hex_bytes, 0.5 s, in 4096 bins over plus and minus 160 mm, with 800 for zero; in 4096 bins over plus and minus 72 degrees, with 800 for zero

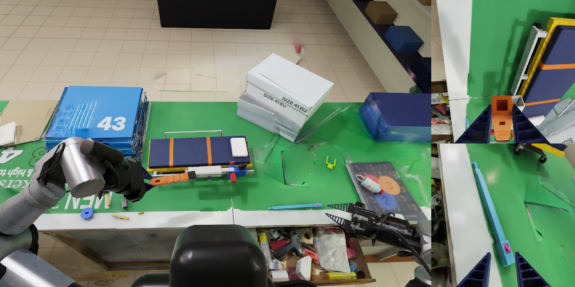R 451 866 342, -74 46 49, 24 -50 83, 28. L -174 714 364, 30 90 31, -26 -24 94, 23. Camera 922, 3 81 59, 100 -4 0

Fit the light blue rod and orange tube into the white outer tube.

7978F6887B00563827B867FD8067F87FC7FB801FFF
